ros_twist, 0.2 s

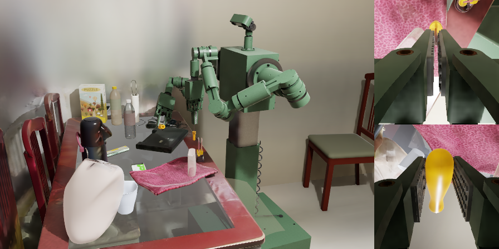R 447 -107 195, 41 75 -52, -88 18 -43, 24. L 311 48 260, -1 -2 -100, -95 -31 2, 3. Camera 943 1678 878, -32 -88 -34, -94 34 0

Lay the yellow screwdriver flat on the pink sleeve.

right_twist: {linear: {x: 0.000, y: 0.000, z: 0.000}, angular: {x: 0.00, y: 0.00, z: 0.00}}
right_gripper: {position: 0.000}
left_twist: {linear: {x: 0.000, y: 0.000, z: 0.000}, angular: {x: 0.00, y: 0.00, z: 0.00}}
left_gripper: {position: 0.000}
